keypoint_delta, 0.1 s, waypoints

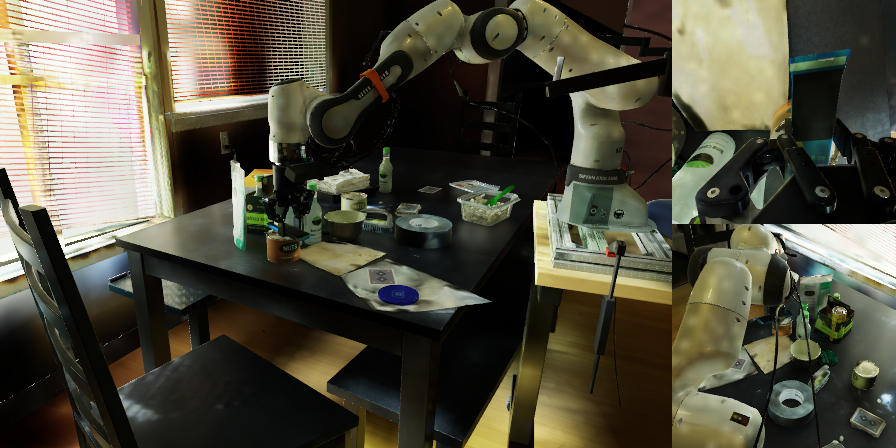R -111 394 1119, -1 100 1, -74 0 -67, 43. Camera 478, 0 32 95, 100 0 0

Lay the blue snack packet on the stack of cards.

R523421510490500486518501511
